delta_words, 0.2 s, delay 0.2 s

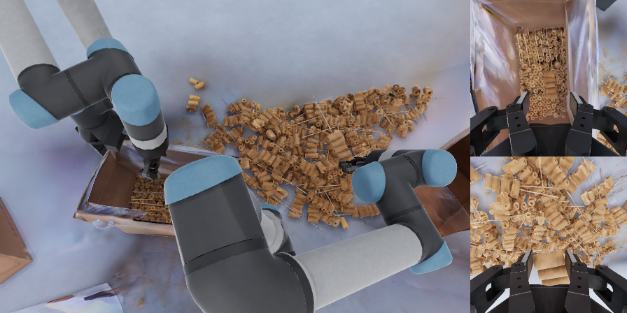R 336 826 358, -25 87 42, -94 -13 -31, 41. L -193 719 311, -9 100 1, 20 1 98, 52. Camera 1107, 0 91 42, 100 0 0

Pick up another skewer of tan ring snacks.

R left 1 away 2 tipaway 0 close 1 L right 8 up 3 near 3 cw 1 close 1
